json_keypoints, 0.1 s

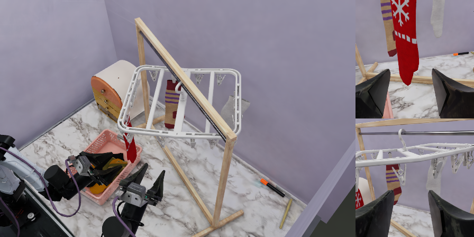R 282 -214 486, 85 29 43, 33 -95 0, 50. L 298 12 292, 94 -18 30, -18 -98 -2, 63. Camera -86 -638 1371, 48 43 -76, 67 -74 0
{"right": {"points": [179.4, -249.0, 434.7, 270.6, -180.6, 486.0, 293.4, -246.7, 486.1]}, "left": {"points": [185.1, 33.2, 256.5, 290.1, -28.9, 291.3, 305.1, 52.3, 293.0]}}

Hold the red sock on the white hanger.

{"right": {"points": [179.4, -249.0, 434.8, 270.6, -180.5, 486.0, 293.4, -246.8, 486.1]}, "left": {"points": [184.6, 36.9, 263.2, 290.2, -22.8, 301.0, 303.1, 59.8, 303.0]}}
